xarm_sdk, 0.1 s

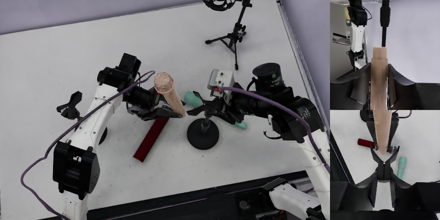R 257 -149 307, 40 71 -58, 88 -48 1, 26. L 297 -67 218, -43 -79 -43, 88 -47 -3, 32. Camera 13 27 1137, 30 -6 -95, -20 -98 0
right.set_servo_cartesian([257.5, -148.9, 307.5, 178.9, -54.8, 62.3])
right.set_gripper_position(237)
left.set_servo_cartesian([296.7, -67.3, 218.1, -176.1, 64.2, 65.8])
left.set_gripper_position(290)

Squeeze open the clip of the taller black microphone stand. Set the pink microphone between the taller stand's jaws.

right.set_servo_cartesian([254.6, -150.4, 302.5, 180.9, -53.4, 60.2])
right.set_gripper_position(0)
left.set_servo_cartesian([293.7, -73.9, 231.4, -180.6, 65.9, 60.7])
left.set_gripper_position(0)
